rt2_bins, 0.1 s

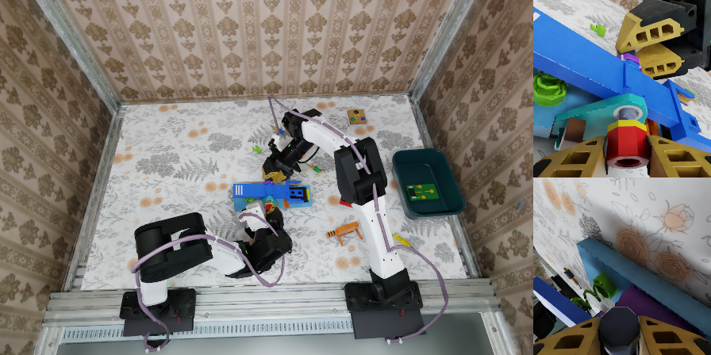R 357 -8 65, -35 66 -67, 0 -71 -70, 21. L 247 -5 66, 94 -14 -31, 3 -88 48, 24. Camera -138 -9 939, 49 1 -87, -3 -100 -2

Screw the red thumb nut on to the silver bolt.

0 128 128 128 128 128 128 204 128 128 128 119 127 129 224
